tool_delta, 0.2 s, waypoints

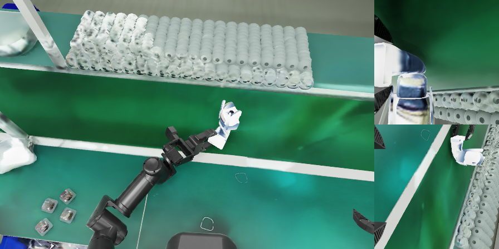R 580 868 189, -37 57 73, 89 -2 47, 94. L 119 1035 510, 75 42 52, 27 -90 33, 61. Camera 1096, 0 87 49, 100 0 0

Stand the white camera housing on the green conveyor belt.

L501496501500500500459
